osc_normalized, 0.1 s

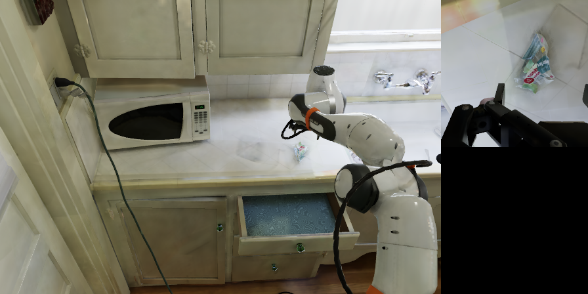R 680 -467 131, 11 -12 -99, 74 67 0, 87. Camera 25 421 1064, 59 -42 -69, -58 -81 0

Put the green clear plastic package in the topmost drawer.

[0.008, 0.019, -0.062, 0.011, -0.015, -0.006, -1.00]
